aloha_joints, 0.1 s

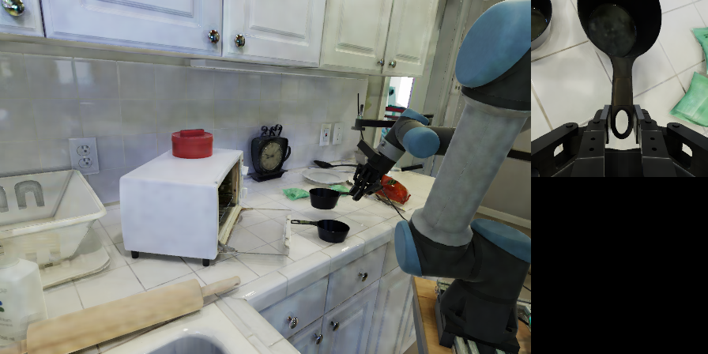R joints -253 -107 138 -126 -64 -111, 333 -246 92, 45 4 -89, 58 -78 25, 21. Camera 237 750 433, 37 -88 -30, -91 -41 6
[-4.407, -1.872, 2.402, -2.204, -1.108, -1.929, 0.24]

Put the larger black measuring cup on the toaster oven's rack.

[-4.408, -1.947, 2.327, -2.059, -1.108, -1.930, 0.00]
